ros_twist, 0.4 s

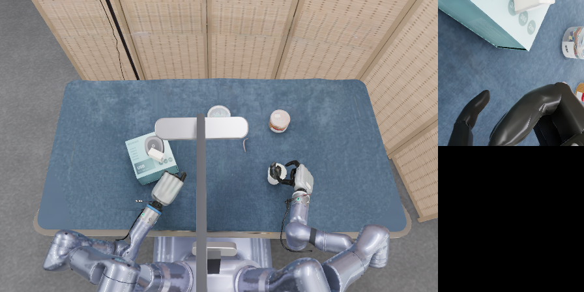R 405 -242 114, 53 70 -48, 79 -61 -3, 53, tips -14 86 128, -25 129 146, -31 83 98, -43 82 79, -60 84 69. L 355 164 111, 54 -29 -79, 65 -45 61, 52, tips 1 81 132, 13 123 155, 20 80 97, 33 82 78, 48 86 68. Camera 16 -7 1215, 40 2 -91, 4 -100 0

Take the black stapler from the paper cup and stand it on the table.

right_twist: {linear: {x: 0.012, y: 0.025, z: -0.018}, angular: {x: 0.02, y: 0.02, z: 0.00}}
right_gripper: {position: 0.049}
right_thumb: {thumb_x: 0.000, thumb_y: 0.000, thumb_z: 0.000}
right_index: {index_x: 0.000, index_y: 0.000, index_z: 0.000}
right_middle: {middle_x: 0.000, middle_y: 0.000, middle_z: 0.000}
right_ring: {ring_x: 0.000, ring_y: 0.000, ring_z: 0.000}
right_little: {little_x: 0.000, little_y: 0.000, little_z: 0.000}
left_twist: {linear: {x: 0.000, y: 0.000, z: 0.000}, angular: {x: 0.00, y: 0.00, z: 0.00}}
left_gripper: {position: 0.049}
left_thumb: {thumb_x: 0.000, thumb_y: 0.000, thumb_z: 0.000}
left_index: {index_x: 0.000, index_y: 0.000, index_z: 0.000}
left_middle: {middle_x: 0.000, middle_y: 0.000, middle_z: 0.000}
left_ring: {ring_x: 0.000, ring_y: 0.000, ring_z: 0.000}
left_little: {little_x: 0.000, little_y: 0.000, little_z: 0.000}
